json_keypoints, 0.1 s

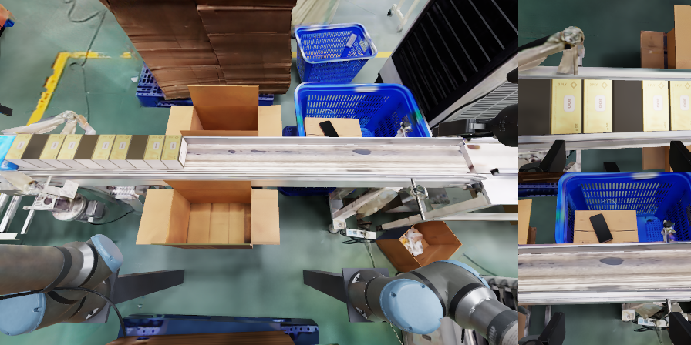R 373 -543 414, 46 -2 -89, -2 -100 1, 88. L 500 665 311, 23 -16 -96, 0 -99 16, 87. Camera 102 -91 816, 39 -1 -92, 0 -100 1
{"right": {"points": [318.2, -540.3, 520.8, 374.4, -488.8, 413.6, 372.0, -596.4, 414.6]}, "left": {"points": [471.7, 684.3, 426.6, 499.6, 612.5, 320.1, 499.7, 718.1, 302.8]}}

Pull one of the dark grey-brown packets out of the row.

{"left": {"points": [530.4, 736.0, 347.9, 545.4, 657.1, 243.8, 546.1, 761.5, 219.9]}}
